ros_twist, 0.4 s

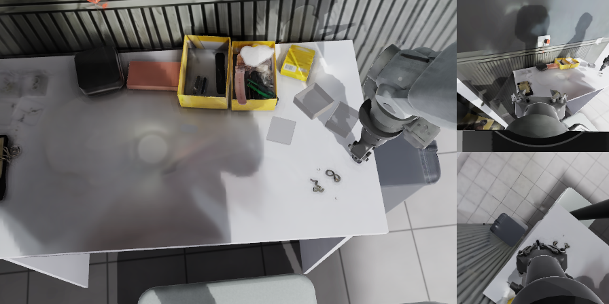R 429 -289 10, 1 -1 -100, -66 75 -1, 9. L 297 449 200, 75 -32 -58, -38 -93 2, 89. Camera 112 4 915, 36 -3 -93, -9 -100 0

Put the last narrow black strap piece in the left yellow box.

right_twist: {linear: {x: -0.003, y: 0.000, z: 0.007}, angular: {x: 0.00, y: 0.00, z: 0.00}}
right_gripper: {position: 0.002}
left_twist: {linear: {x: 0.000, y: 0.000, z: 0.000}, angular: {x: 0.00, y: 0.00, z: 0.00}}
left_gripper: {position: 0.089}
